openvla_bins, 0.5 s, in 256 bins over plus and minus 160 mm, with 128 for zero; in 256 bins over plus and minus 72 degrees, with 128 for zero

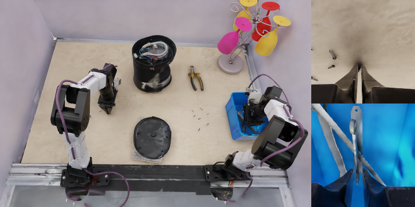R 433 98 1010, -6 22 97, 100 -1 6, 15. L -228 37 1034, -3 46 89, 99 14 -4, 4. Camera 956, 5 -46 -88

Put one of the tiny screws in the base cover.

129 110 93 128 128 128 43 130 117 112 128 128 128 0
